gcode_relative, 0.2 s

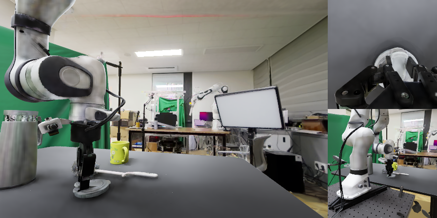R 374 -43 31, 0 0 -100, 59 81 0, 31. Camera 54 -360 206, 96 27 8, 27 -96 1

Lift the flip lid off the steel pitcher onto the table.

G91 G1 X0.1 Y-0.3 Z1.8 A0.3 B0.0 C0.0 S53.9
